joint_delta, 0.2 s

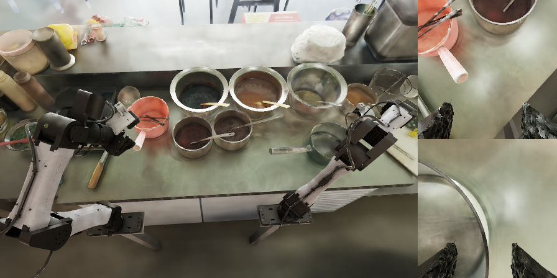R joints -56 123 107 -67 -20 -62, 299 -662 102, 35 10 -93, 13 -99 -5, 45. L joints -23 67 91 -87 9 25, 200 222 305, 37 -32 -87, -75 -65 -8, 56. Camera -193 -22 959, 50 -3 -87, -6 -100 0

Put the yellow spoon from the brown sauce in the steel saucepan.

R550411521402528497501 L500500500500500500499
